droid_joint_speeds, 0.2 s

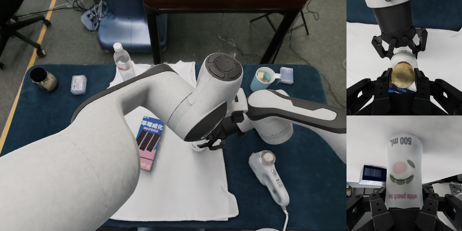R joints -74 50 65 -138 11 132 11, 404 -110 92, -26 83 -50, -95 -30 1, 49. L joints -22 4 -20 -124 2 129 -5, 406 -113 222, 0 0 -100, -99 -12 0, 37. Camera 173 -27 878, 38 2 -92, 1 -100 -1

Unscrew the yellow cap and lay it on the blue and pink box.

[0.00, 0.00, 0.00, 0.00, 0.00, 0.00, -0.01, 0.90, -0.05, 0.00, 0.04, 0.01, 0.03, -0.02, -1.13, 1.00]
